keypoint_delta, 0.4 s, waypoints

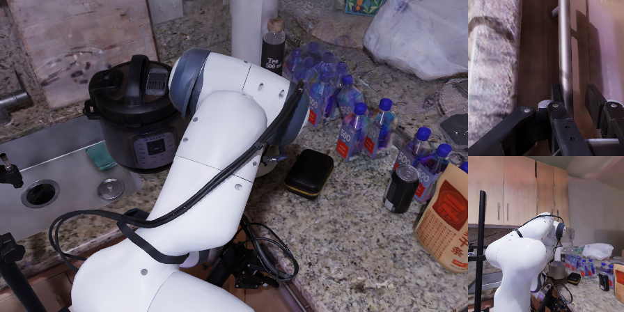R 107 1009 546, 87 46 -19, -49 82 -30, 26. Camera 921, 0 72 69, 100 0 0

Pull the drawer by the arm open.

R473487483478544490470524487
